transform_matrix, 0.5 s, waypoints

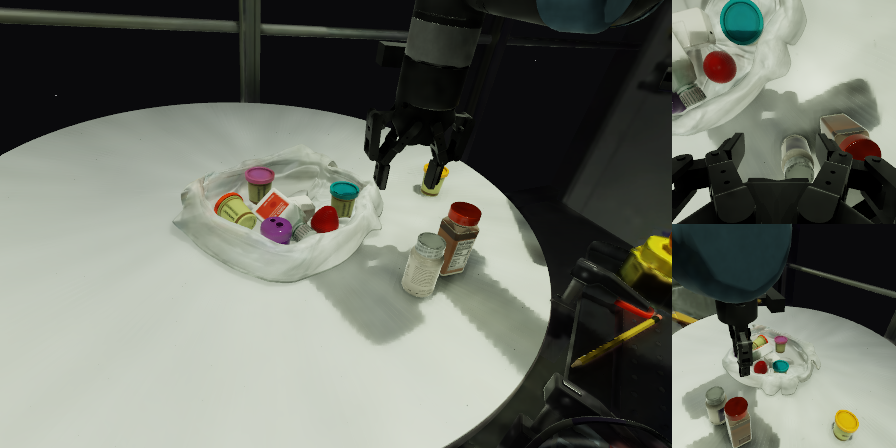R 473 0 142, 0 0 -100, -66 -75 0, 63. Camera 299 457 383, 42 -70 -57, -80 -58 12
matrix: 0.751 -0.660 -0.002 0.473 -0.660 -0.751 0.001 0.000 -0.002 0.001 -1.000 0.142; gripper: 0.063

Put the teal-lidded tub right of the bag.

matrix: 0.995 0.104 -0.001 0.546 0.104 -0.995 0.000 -0.027 -0.001 0.000 -1.000 0.140
